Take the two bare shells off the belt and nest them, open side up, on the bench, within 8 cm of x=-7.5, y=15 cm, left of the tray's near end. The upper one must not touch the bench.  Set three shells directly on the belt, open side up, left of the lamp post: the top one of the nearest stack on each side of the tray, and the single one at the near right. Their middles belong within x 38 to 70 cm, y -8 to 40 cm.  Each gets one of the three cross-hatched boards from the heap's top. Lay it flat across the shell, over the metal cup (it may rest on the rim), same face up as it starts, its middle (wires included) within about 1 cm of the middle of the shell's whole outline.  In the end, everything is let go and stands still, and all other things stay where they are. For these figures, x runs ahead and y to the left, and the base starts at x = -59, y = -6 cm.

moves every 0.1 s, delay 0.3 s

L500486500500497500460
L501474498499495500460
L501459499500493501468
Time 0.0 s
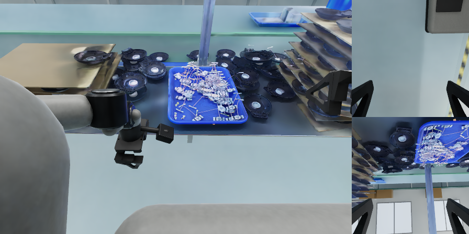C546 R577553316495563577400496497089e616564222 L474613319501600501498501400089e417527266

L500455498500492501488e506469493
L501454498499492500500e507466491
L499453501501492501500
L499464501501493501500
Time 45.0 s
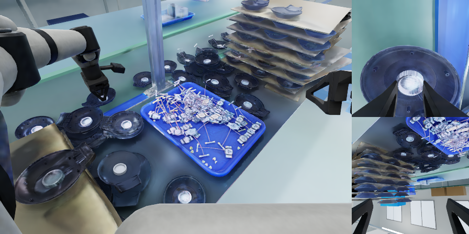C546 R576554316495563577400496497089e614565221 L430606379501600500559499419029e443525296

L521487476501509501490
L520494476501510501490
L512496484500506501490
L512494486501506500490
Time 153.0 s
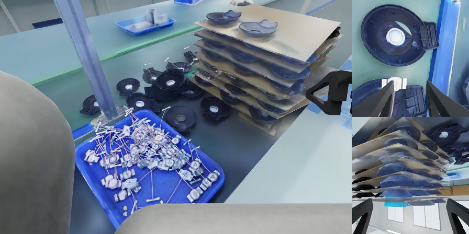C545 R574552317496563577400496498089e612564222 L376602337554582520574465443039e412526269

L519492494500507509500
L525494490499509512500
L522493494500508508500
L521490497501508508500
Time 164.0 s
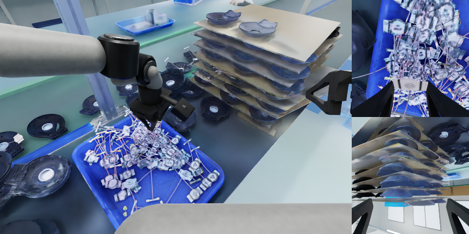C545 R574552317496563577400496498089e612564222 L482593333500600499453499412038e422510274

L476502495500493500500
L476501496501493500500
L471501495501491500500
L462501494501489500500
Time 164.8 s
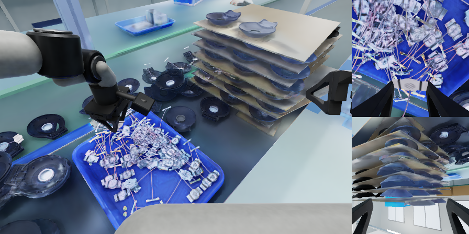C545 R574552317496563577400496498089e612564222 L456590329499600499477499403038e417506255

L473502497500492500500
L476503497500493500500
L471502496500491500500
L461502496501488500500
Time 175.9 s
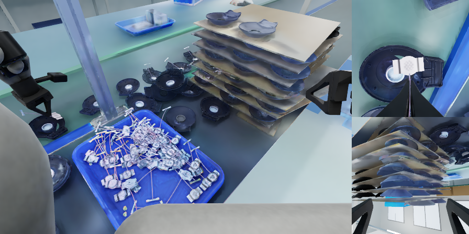C545 R574552317496563577400496498089e612564222 L393604354509599504584494446001e417522276

L494501499511488489500
L493501499511488490500
L493501500511488490500
L493501500511488490500
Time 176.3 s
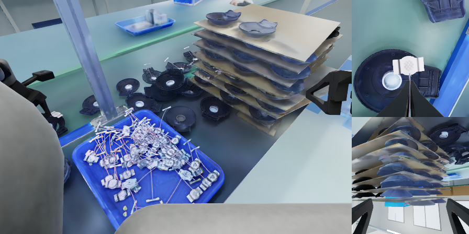C545 R574552317496563577400496498089e612564222 L392604354525594522590486459001e413523270

L492501499511488491500
L493501499509490493500
L494501499506492495500
L496503498503496497500
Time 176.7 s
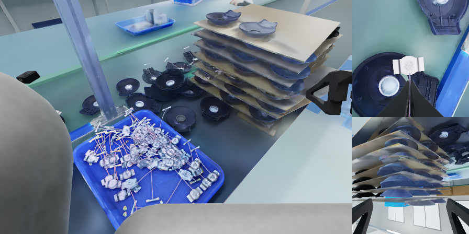C545 R574552317496563577400496498089e612564222 L391604355535584541592477470001e411523265

L497503499
L498501499
hold
L498501500
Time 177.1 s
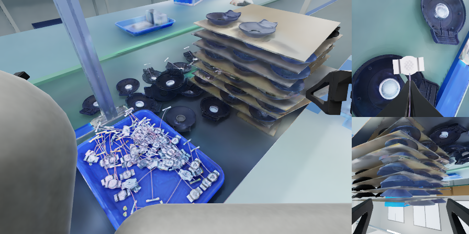C545 R574552317496563577400496498089e612564222 L390604355536580548593473474001e410523263

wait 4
L499507502500499500500
L499512504501498500500
L500516504
L501510503501499500500
L500508502
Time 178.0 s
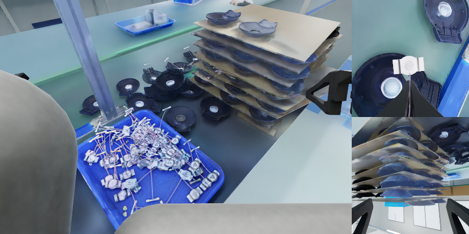C545 R574552317496563577400496498089e612564222 L389606354535580549593474475001e410523263

L499506502
L500506501
L500506501
L500504502
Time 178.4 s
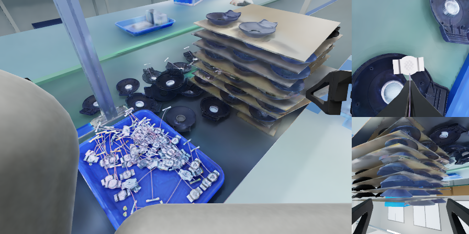C545 R574552317496563577400496498089e612564222 L389610355535579550594474476001e410526264

L499505501
L499504501
L499504501
L499504501
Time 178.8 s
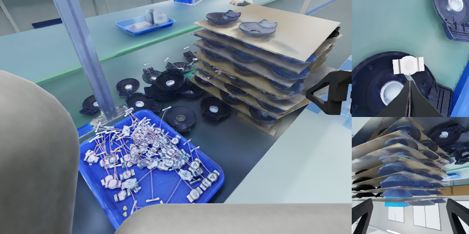C545 R574552317496563577400496498089e612564222 L389612355535579550593473476001e410527265

L499502501
hold
hold
hold
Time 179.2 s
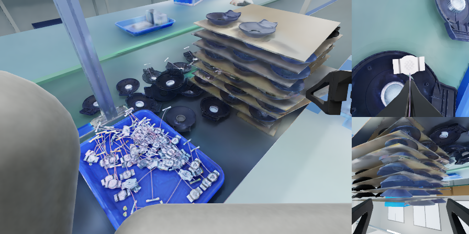C545 R574552317496563577400496498089e612564222 L389614355535579550593473477001e410528265

L500500502
L500499503
L500498502500499500514
L500498501500499500510
L500498500500500500506
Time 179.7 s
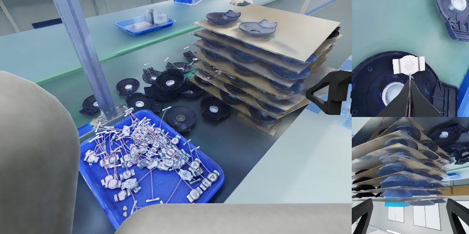C545 R574552317496563577400496498089e612564222 L389614356535579550594474476001e410528266

hold
L498493496
L496488493
L494484493500500500540
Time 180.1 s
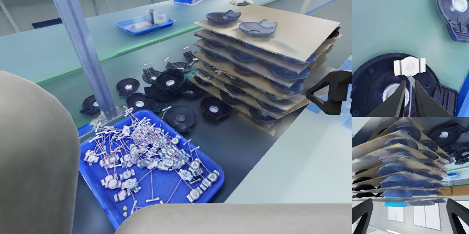C545 R574552317496563577400496498089e612564222 L389614356534579550594474477011e410528266

L495484492499501500540
L501485494496504502540
L502484495493507506540
L503478498492511509528
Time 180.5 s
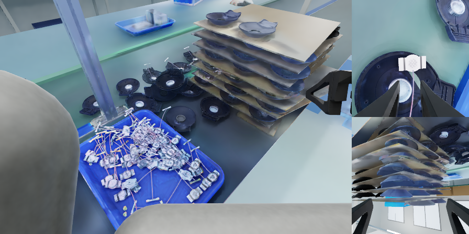C545 R574552317496563577400496498089e612564222 L387609355533579551594475477045e410525264

L504474500492512510512
L506472503492512510500
L506471503492513511500
L506471503492513511500
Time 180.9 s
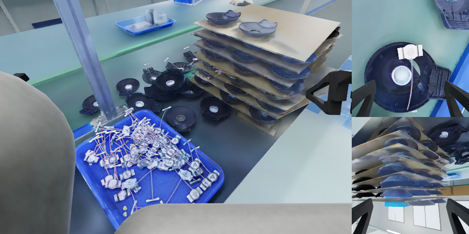C545 R574552317496563577400496498089e612564222 L386604352529588539594483469083e411521263

L506473502491512510500
L505474501491511510500
L505475500491512511500
L505480499493510508500
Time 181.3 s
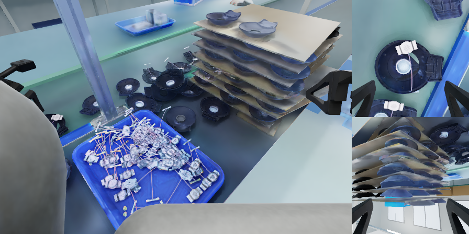C545 R574552317496563577400496498089e612564222 L386593352519595524589494455084e412517265

L505483501495507506500
L502492499496503503500
L504498499
L503501498
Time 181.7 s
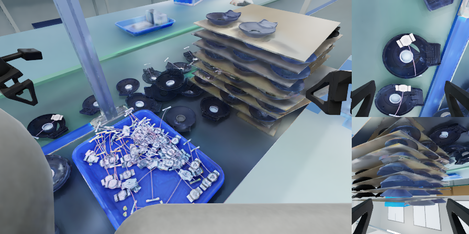C545 R574552317496563577400496498089e612564222 L387583352506599511581501442084e414514267

L501500497
L500500497
L500500497
hold
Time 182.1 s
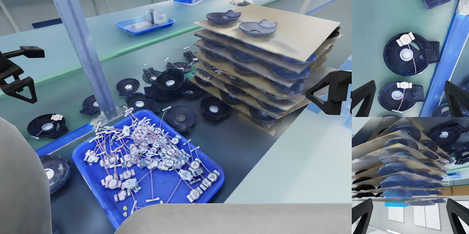C545 R574552317496563577400496498089e612564222 L388582353506599510581501441084e415514267

hold
hold
hold
hold
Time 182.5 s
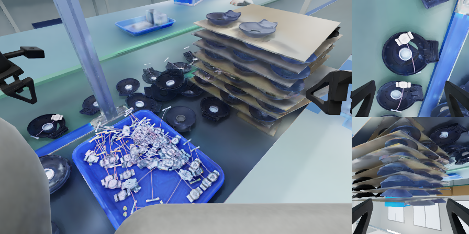C545 R574552317496563577400496498089e612564222 L388583352506599509581500441084e415514267

hold
hold
hold
hold
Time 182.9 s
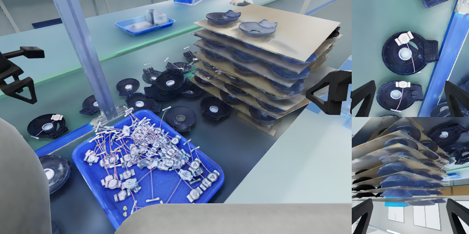C545 R574552317496563577400496498089e612564222 L388583352506599509581500441084e415514267

hold
hold
hold
hold
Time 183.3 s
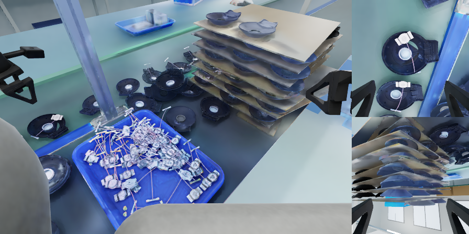C545 R574552317496563577400496498089e612564222 L388583352506599509581500441084e415514267

hold
hold
hold
hold
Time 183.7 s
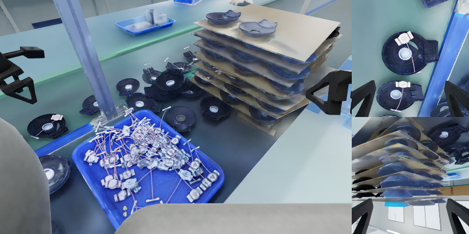C545 R574552317496563577400496498089e612564222 L388583352506599509581500441084e415514267

done
